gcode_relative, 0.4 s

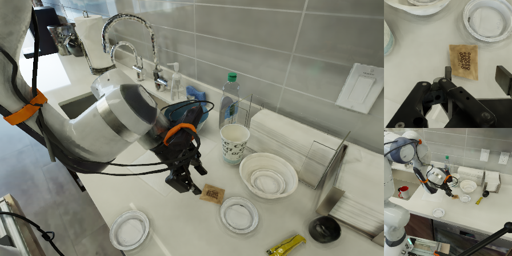R 471 -251 56, 25 -53 -81, -90 -43 0, 62. Camera 221 -464 497, 57 54 -62, 66 -75 -4

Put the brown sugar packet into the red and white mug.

G91 G1 X7.4 Y-7.7 Z-13.6 A0.4 B-0.3 C0.3 S62.2
